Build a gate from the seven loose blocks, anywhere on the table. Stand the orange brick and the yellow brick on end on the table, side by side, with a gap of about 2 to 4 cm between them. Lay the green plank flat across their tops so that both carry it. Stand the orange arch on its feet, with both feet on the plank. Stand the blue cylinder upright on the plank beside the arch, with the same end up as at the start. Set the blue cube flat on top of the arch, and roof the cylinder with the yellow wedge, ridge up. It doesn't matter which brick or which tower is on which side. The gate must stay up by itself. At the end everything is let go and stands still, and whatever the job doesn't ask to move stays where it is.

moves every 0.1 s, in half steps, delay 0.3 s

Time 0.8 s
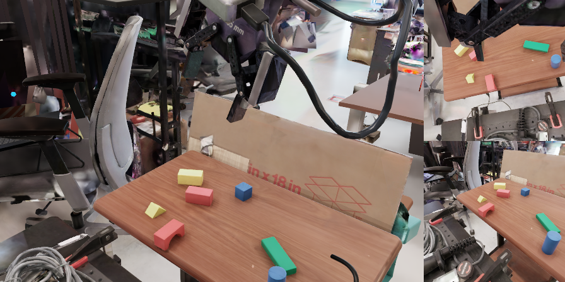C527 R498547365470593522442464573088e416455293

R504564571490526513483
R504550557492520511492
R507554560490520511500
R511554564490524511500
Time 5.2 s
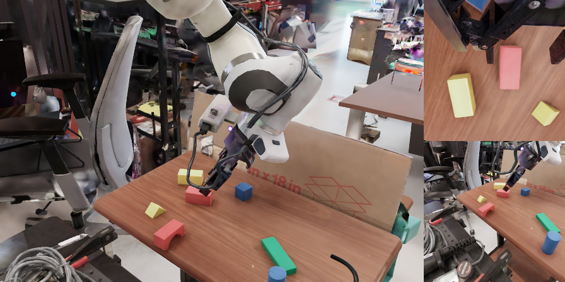C527 R495622434445582515526500597068e460492363

R499502510
R499502506
R499502504
hold
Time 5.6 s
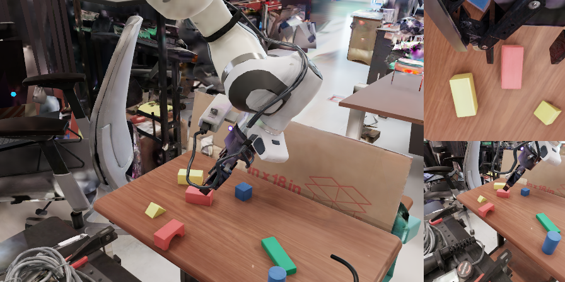C527 R495622435445582516527499596068e460493363

hold
hold
hold
hold
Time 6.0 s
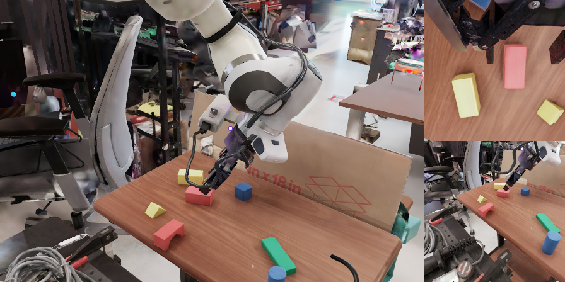C527 R495623435445582516528500596068e460494363

R496522512
R495546523
R490558525
R491562519
R494550511
R497534504
R500516500
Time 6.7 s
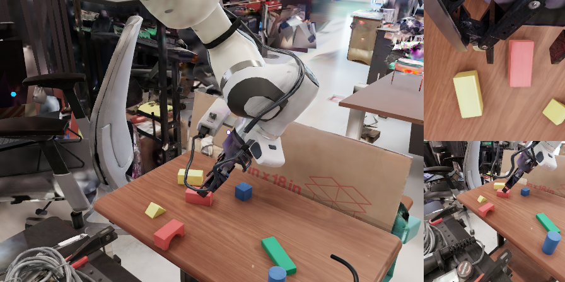C527 R493628438444581515527501596068e461497365

R501506496
R501502494
R499500492
R499500492
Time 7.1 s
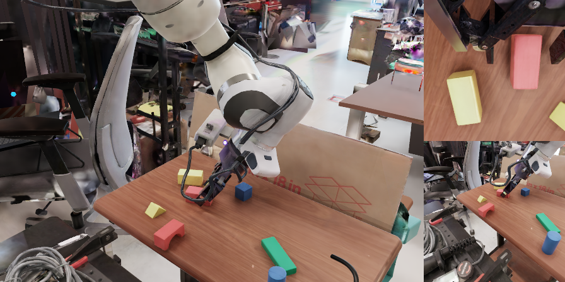C527 R492632438444581515528501596068e461500367

R499500492
R499502492501500496460
R499502492501500496460
R497500492500500498460
R495498493502500498460
R497494495502498500460
